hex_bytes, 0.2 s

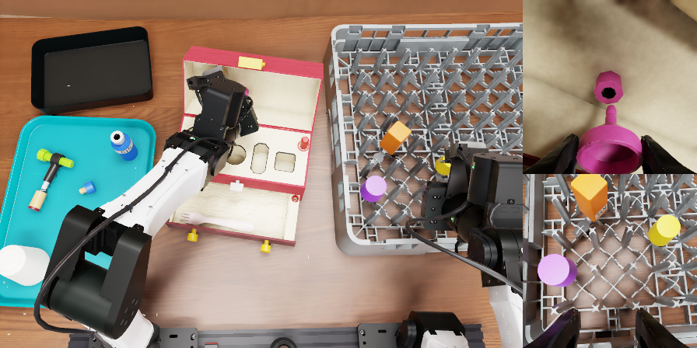R 296 692 211, 2 83 55, 100 0 -4, 31. L -42 781 414, 19 68 71, 90 -41 15, 36. Camera 907, 1 94 33, 100 -1 0

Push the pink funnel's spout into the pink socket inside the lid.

800800800800800800A297FC8007F6800800800A55
